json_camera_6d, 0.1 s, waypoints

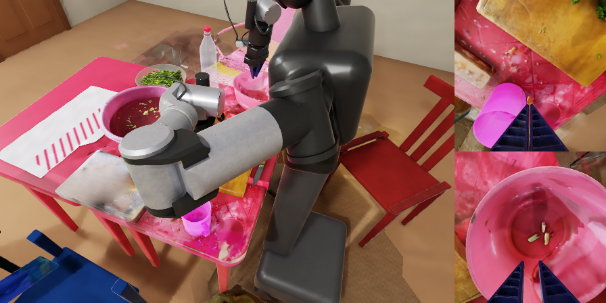R 119 -330 1141, -10 59 80, 69 -54 49, 19. L -71 73 807, -1 66 75, 94 -25 24, 4. Camera 793, 1 -66 -75
{"right": {"position": [0.119, -0.330, 1.141], "rotation": [-0.718, -0.599, 0.354, 0.688, -0.538, 0.486], "gripper": 0.019}, "left": {"position": [-0.071, 0.073, 0.807], "rotation": [-0.347, -0.706, 0.618, 0.938, -0.254, 0.236], "gripper": 0.004}}

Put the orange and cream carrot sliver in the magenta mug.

{"right": {"position": [0.118, -0.330, 1.142], "rotation": [-0.721, -0.592, 0.359, 0.686, -0.538, 0.490], "gripper": 0.020}, "left": {"position": [-0.086, 0.129, 0.757], "rotation": [-0.354, -0.701, 0.620, 0.935, -0.260, 0.241], "gripper": 0.000}}
